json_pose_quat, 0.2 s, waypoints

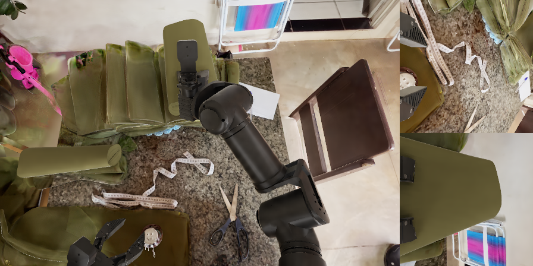R 733 -97 208, 77 0 -64, 0 -100 0, 42. L 264 97 133, 56 -40 -73, -58 -82 1, 64. Camera 253 -93 868, 37 -2 -93, -6 -100 0
{"right": {"position": [0.733, -0.097, 0.208], "rotation": [0.001, 0.907, 0.002, 0.422], "gripper": 0.042}, "left": {"position": [0.264, 0.097, 0.133], "rotation": [0.113, 0.887, -0.280, 0.349], "gripper": 0.064}}

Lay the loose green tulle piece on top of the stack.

{"right": {"position": [0.733, -0.095, 0.180], "rotation": [0.004, 0.907, -0.001, 0.421], "gripper": 0.000}, "left": {"position": [0.264, 0.096, 0.133], "rotation": [0.113, 0.887, -0.280, 0.350]}}
